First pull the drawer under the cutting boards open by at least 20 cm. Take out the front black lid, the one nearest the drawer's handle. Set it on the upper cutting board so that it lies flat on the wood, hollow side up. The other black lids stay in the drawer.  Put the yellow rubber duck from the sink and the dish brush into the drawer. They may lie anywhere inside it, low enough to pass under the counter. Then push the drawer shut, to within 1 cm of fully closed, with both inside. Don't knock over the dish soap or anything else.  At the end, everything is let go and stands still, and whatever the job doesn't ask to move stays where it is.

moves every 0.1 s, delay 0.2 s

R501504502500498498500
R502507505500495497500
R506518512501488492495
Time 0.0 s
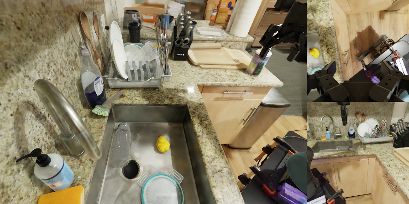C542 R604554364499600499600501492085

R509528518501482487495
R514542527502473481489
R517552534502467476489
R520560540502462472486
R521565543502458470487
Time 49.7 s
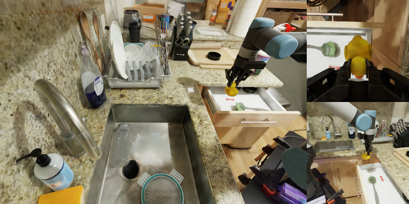C542 R610613408500600500400500497024

R510586505
R506572502
R503557500
R502542500
R501531500
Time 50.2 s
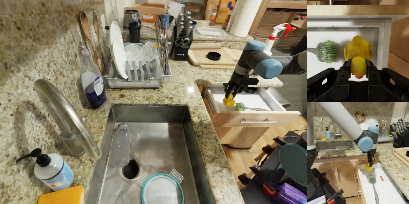C542 R615638410500600500400500498024

R501520500
R501512500
R501506500
R501503500
hold
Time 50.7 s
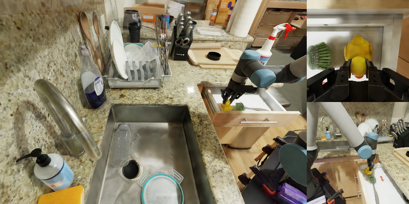C542 R615645410500600500400500498024

hold
hold
hold
hold
R500499500500500500528
R500499500500500500528
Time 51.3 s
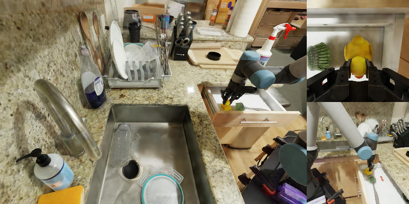C542 R615646410500600500400500498024

R500499501500500500528
R500499501500500500528
R500499501500500500523
R500499501501500500508
hold
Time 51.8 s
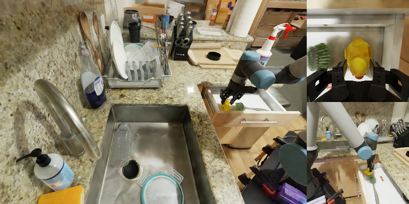C542 R615646410500600499400500498052

hold
hold
hold
hold
hold
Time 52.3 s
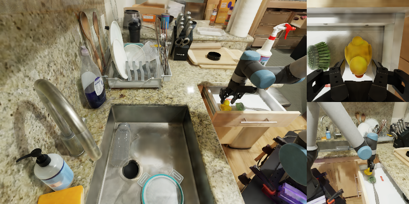C542 R615645410500600500400500498052

hold
R500494499
R500488500
R501471499
R501457498
R506453488
R511453478
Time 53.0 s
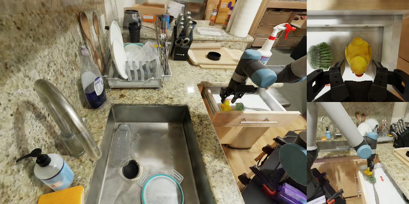C542 R615642410500600500400500498052

R521466458
R530479440501500500500
R538490424
R544497412502500500500
R545502409
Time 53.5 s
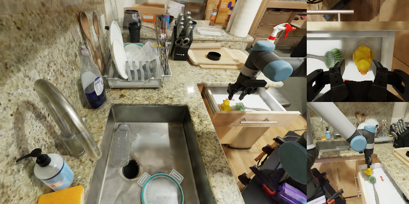C542 R621631399500600501400500498052

R545505408502500500500
R538516421
R531526434502500501500
R521544456
R513558473
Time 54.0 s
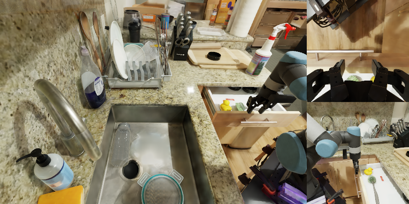C542 R635632373500600503400500498052

R507558488
R503554497
R501540504501500500500
R499527509502500500500
R499516513
